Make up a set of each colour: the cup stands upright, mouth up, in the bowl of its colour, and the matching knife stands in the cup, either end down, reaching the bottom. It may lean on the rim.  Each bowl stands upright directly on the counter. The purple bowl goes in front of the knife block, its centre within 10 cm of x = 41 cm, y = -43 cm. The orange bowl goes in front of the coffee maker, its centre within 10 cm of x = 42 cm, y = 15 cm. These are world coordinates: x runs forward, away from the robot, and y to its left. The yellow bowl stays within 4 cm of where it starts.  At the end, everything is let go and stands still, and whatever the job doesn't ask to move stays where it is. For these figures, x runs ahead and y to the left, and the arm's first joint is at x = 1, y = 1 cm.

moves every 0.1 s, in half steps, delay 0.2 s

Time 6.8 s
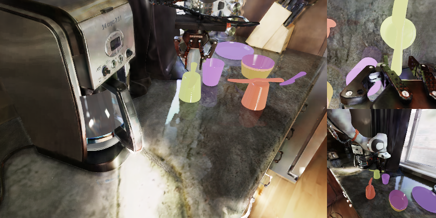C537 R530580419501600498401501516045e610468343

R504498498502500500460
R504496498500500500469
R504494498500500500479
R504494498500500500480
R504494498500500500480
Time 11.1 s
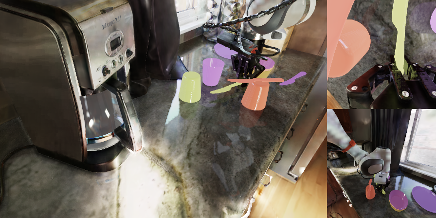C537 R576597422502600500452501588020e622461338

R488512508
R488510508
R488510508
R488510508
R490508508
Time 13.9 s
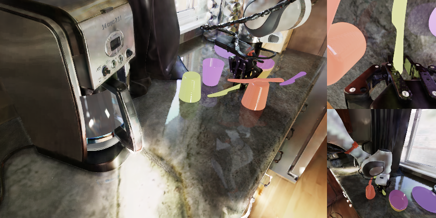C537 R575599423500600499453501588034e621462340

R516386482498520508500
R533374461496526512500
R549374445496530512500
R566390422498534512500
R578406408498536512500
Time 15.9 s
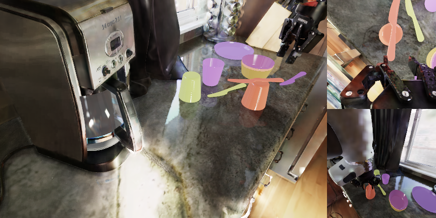C537 R594562399480598497491501600046e647453297

R508502494500508502500
R508502496500508500500
R508502496500508500500
R506502498502506500500
R504502498
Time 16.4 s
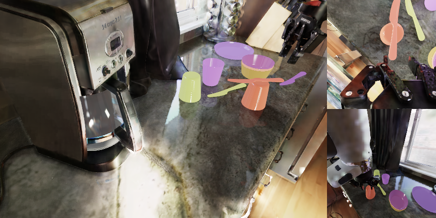C537 R594562398479598498494501600046e648454295

R502500500
hold
R500500506
R500502506
R500502504
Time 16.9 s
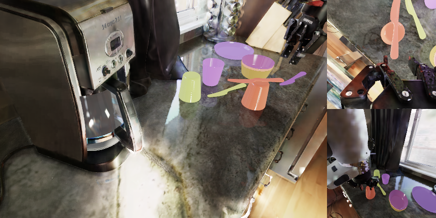C537 R595562397478598498496501600046e649454294

R500502504
hold
hold
hold
hold
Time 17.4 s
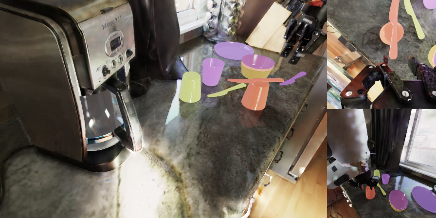C537 R595562398478598499496500600046e649454294

R494532502
R486560502
R482582500
R480584498
R480576500
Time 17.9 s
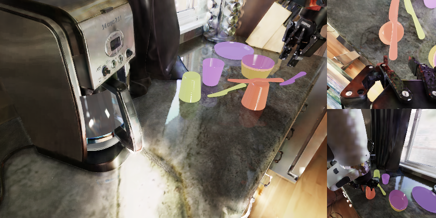C537 R595566398479598500496499600046e649454295

R482558502496502504500
R484542502496502504500
R486528502
R488518502
R490510500
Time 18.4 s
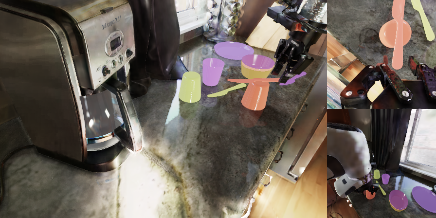C537 R593577398481598500496499600046e645453303

R490506500
R492504500
R492504500
R492504500498498504460
R492504500498498504460
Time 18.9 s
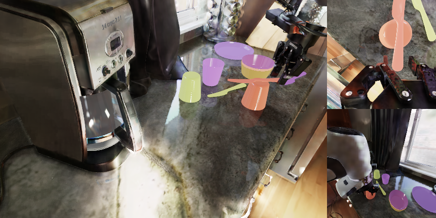C537 R592579398481598500497500600046e644453304

R494504502498498502460
R496502502500498502468
R498500504500498500478
R500500502500500500479
R500500502500500500479
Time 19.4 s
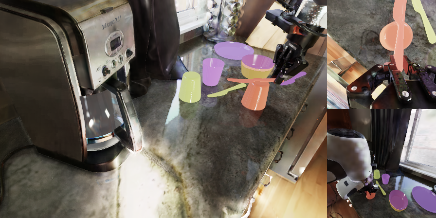C537 R591579398478598499496500600022e644453305

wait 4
R502478502
R502456502
R474436495500486500490
R446422483498470498490
R423434476498466498490
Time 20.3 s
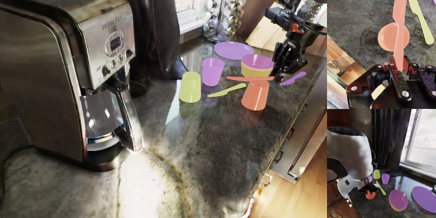C537 R590577399478598499496500600022e644453305

R413454472500468498490
R413476470500472496490
R417502472498474496490
R417522478496474496490
R420532482496476498490
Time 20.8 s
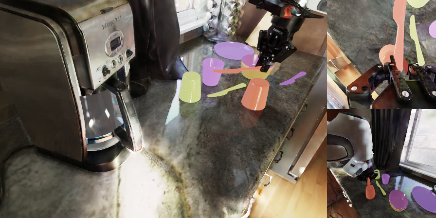C537 R575568396478597497478498597022e642453305

R426550488496478498490
R432566494498480500490
R440574495500480500490
R456580499500482500490
R468578501500484500490
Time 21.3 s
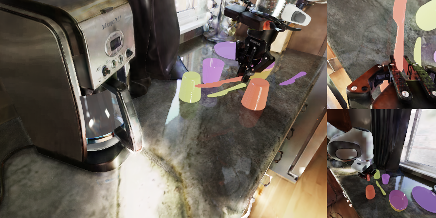C537 R561576392480598492463500593021e635453313

R478568503500488500490
R484556502500490500490
R486540502500492500490
R488530502
R490524502
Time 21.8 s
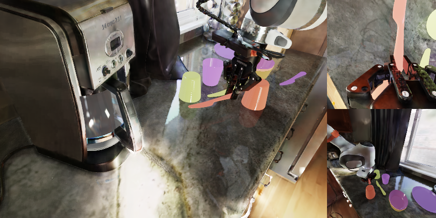C537 R557591391481598490455501589021e627456323

R492520500
R494516500
R494512500
R494510500
R494510500
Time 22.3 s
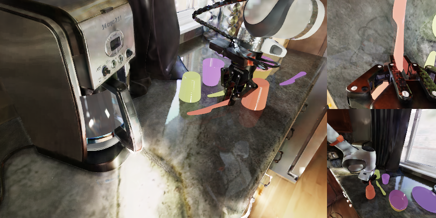C537 R556596391482598489454501589021e624457327

R494510498
R494506498
R494502498
R494498500
R494494500
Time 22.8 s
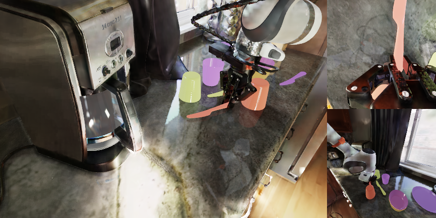C537 R556599391482598489454501589021e622458328

R496494500
R500496500
R502496500
R504498502
R504498500
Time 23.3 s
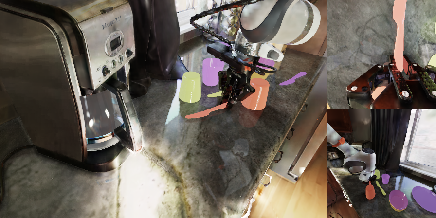C537 R555599391481598489453501588021e622458328

R504498500
hold
hold
hold
hold
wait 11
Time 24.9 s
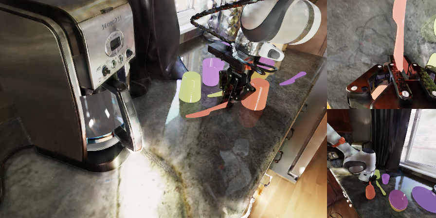C537 R555599392481598490454500589021e622458328

hold
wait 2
R500500500500500500524
R500498500500500500524
R500476500500500500524
R500456500500500500515
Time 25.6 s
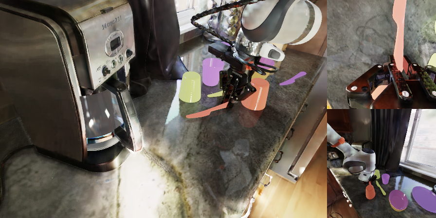C537 R556599391481598490454501589026e623458328

R506440508500484496487
R512432516502468492481
R523432541502454490484
R532436565504448488495
R540446585504450488500
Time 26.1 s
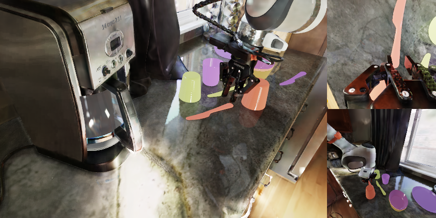C537 R556591392483598489446500584029e626456325

R544456595504454488500
R540466589502458490500
R538476591502460490500
R538482595502462488500
R538486601504462488500
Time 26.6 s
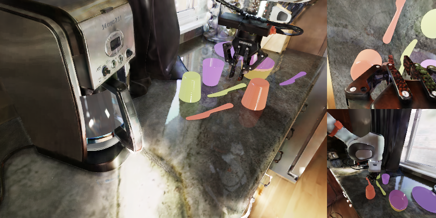C537 R563579404489599489424499565027e628456325

R528496579502472488500
R528498581502472490500
R530496587502468488500
R536492599504464488500
R530496581502472490500
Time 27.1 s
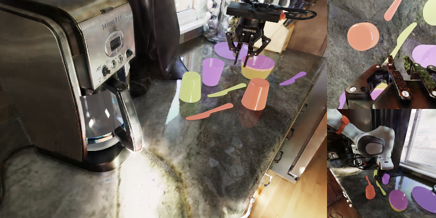C537 R569574417494599490413500549027e627457329

R532498583502470490500
R532500583502468490500
R532498585504466488500
R526504569502474490500
R524506563502474490500
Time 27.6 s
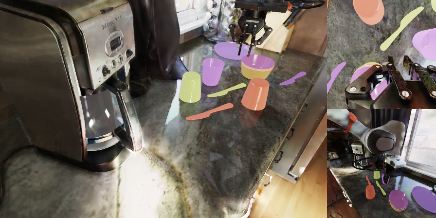C537 R574570429498600493405500532027e626459334

R521508557502474490500
R519506556502474490500
R519508552502478490500
R517508548502482492500
R515510542502484492500
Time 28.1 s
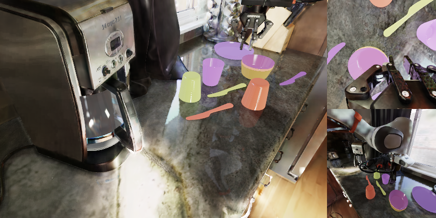C537 R578569437500600495402501517027e625460337

R515510540502480492500
R515510538504474490500
R515510540504470490500
R513512538504472492500
R511514534504480494500
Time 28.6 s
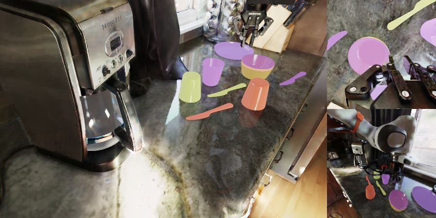C537 R579568441502600497400502506027e625461339

R509516530502488494500
R505516528502492494500
R503516528502496494500
R503516528502496494500
R501514524502498494500
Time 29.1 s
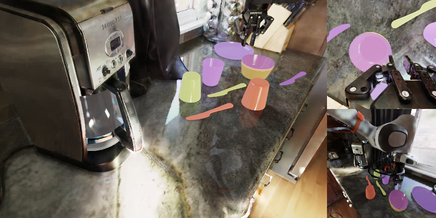C537 R581567442503600498400503497027e625461339

R500512518
R498506510
hold
R498496498
R500494496
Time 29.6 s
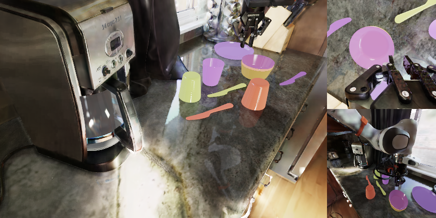C537 R581570445506600499400506495027e623463342

R502496494
R502496494
R502496494
R502498494
R502498494
R502498494
R502498494
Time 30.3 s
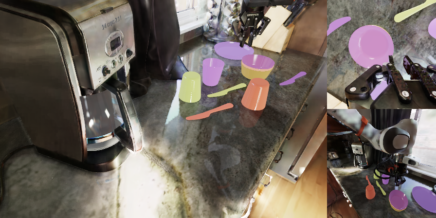C537 R581570446506600499400506495027e623463342

R502498494
R502498494
R502500494
R502500494
R502500496
hold
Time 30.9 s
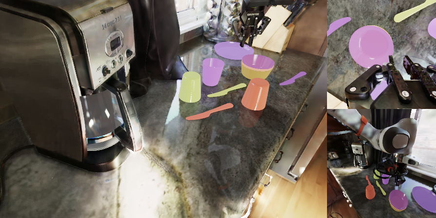C537 R581569446506600499400506496027e623463342

hold
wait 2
R502530500
R502560498
R504588500
R500576506
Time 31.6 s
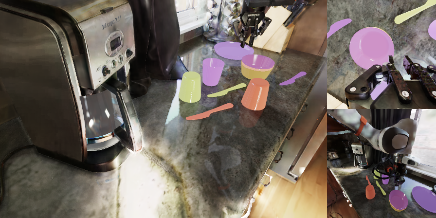C537 R581570444506600499400506496027e623463342

R498570512
R498558516
R496544516
R496534516
R496522516
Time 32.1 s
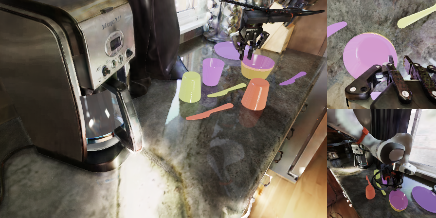C537 R582582443507600498400506495027e622464344

R496516518
R496512518
R496512516
R496512516
R496512516
R498512514
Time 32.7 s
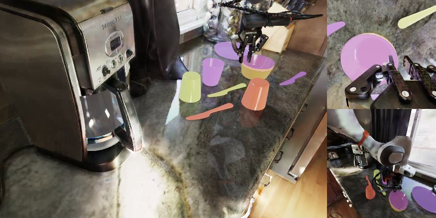C537 R582584443506600498400506495027e622465345

R498508512
R498504510
R498500508
R498496506500500502474
R498496502500500502474
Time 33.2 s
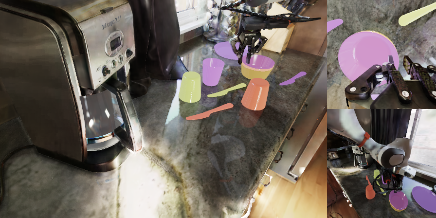C537 R582586444506600499400506496027e621466346

R498498500500500502477
R498500498500498502487
hold
hold
hold
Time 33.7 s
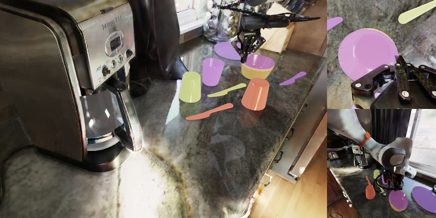C537 R582585445506600500400506496003e621466347

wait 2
R498500496
R500500496
R502482492
R504464490
R504428490
R504396490
R506408488
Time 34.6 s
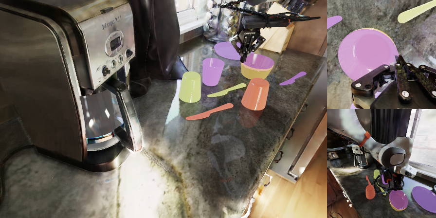C537 R581584445505600500400505495003e622465346

R506434488
R506466486
R506486488496502496497
R506492488494502496497
R504490492
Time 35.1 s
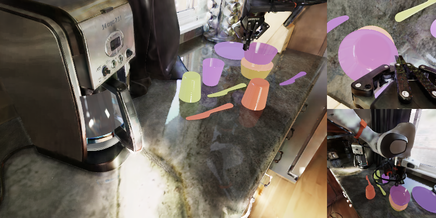C537 R581573445504600501400504495003e624463342

R502490496
R500492500
R500494500
hold
hold
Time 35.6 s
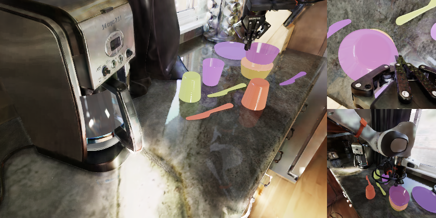C537 R582572444505600499400505495003e624463342

hold
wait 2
R522488515502494500497
R545476531502486498497
R563466544502480498497
R581478556502478498497
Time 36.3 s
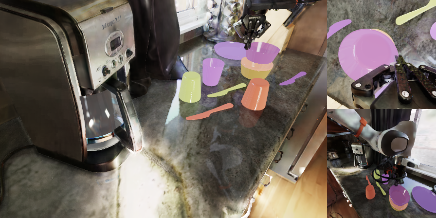C537 R582571445505600499400505495003e624463342

R588494562502480498497
R590510562500480496497
R565516550500484496497
R561530555500484496497
R559540559500482496497
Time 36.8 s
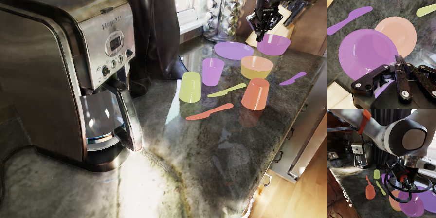C537 R596567453506600501401506486003e627463343

R570546566500482498497
R557542561502484498497
R551554559504484498497
R541564555504482500497
R535568551504480500497
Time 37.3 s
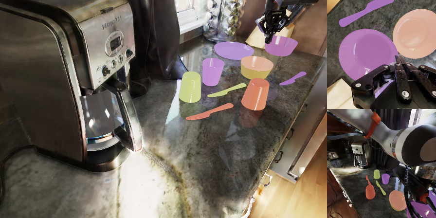C537 R608571459507600500402507480003e628465348

R533566549504482500498
R527552543504486500498
R517544536504490500498
R509540530504492500498
R505538526504492500498
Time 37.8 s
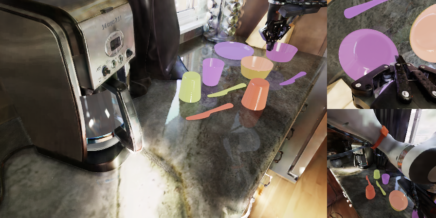C537 R613581464508600500404508473003e628469354

R505538524504492502498
R505532522504494502498
R504532520504494502498
R504532520504494502498
R504530520504494502498
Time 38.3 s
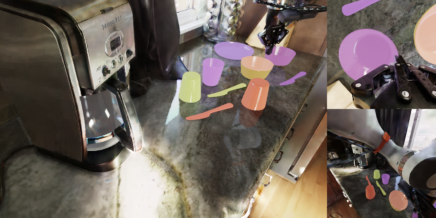C537 R614585465508600501404508472003e628471356

R504528518504494502498
R504526518504494502498
R504524516504494502498
R504520516504494502498
R504518516504494502498
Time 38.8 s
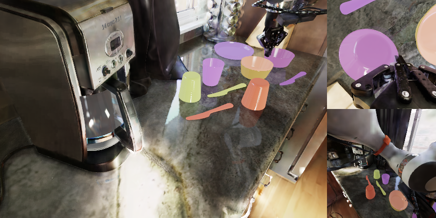C537 R614587465508600501404508472003e627472357

R504516516504494502498
R504516516504494502498
R504516512
R504512508
R502506504
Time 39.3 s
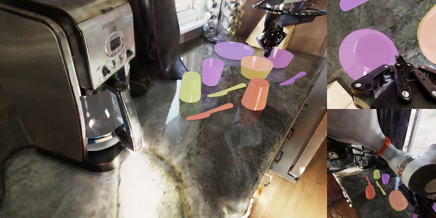C537 R614588466508600502405508470003e627472358

hold
hold
hold
hold
R498502498498502500524
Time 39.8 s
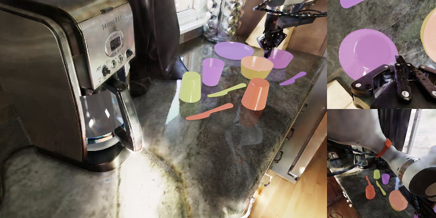C537 R614589467508600503405508469003e627473358

R498502498498502500524
R498502500500500500521
R500498500500500500512
R500494502
R500492502
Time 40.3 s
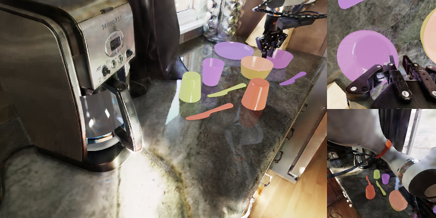C537 R614590467507600502405508470025e627473359

R500492502
R500494500
R500496498
R500496496
R500498496
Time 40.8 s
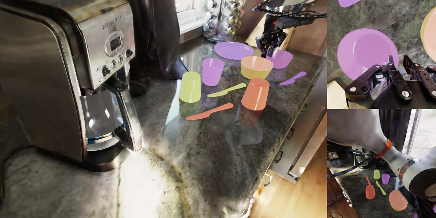C537 R614590468507600503405508470026e627473358

R500498496
R500474496
R498450494
R474438481498496500540
R451436465498490502540
R437444454496488502540
R425458444496488502540
R424472436496490500540
R424480432496490500531
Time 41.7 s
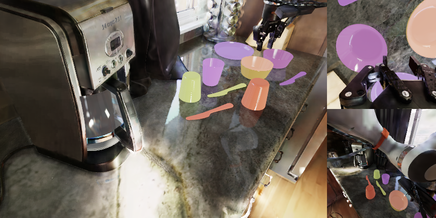C537 R607580466506600503406506466053e627470354

R424484430496494500521
R426484430498496500512
R428484432
R428484432498498500500
R428484432
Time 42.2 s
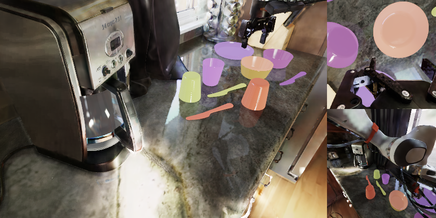C537 R591576457503600502409504458088e625467349

R430486434498498498500
R428486434498498498500
R428488434498498498500
R430488436498498498500
R430488436498498498500
